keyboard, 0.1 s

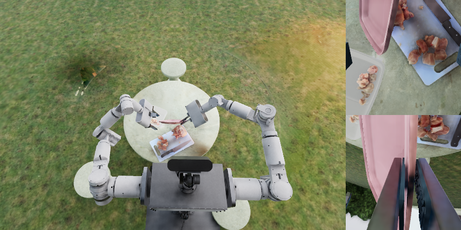R 42 1124 581, -69 72 -11, 39 24 -89, 7. L -136 1098 574, 45 89 1, -9 6 -99, 94. Camera 1355, -2 87 50, 100 2 0

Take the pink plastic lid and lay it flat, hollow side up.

R> x7 L> d15 r4 s1 i2 e3 l2
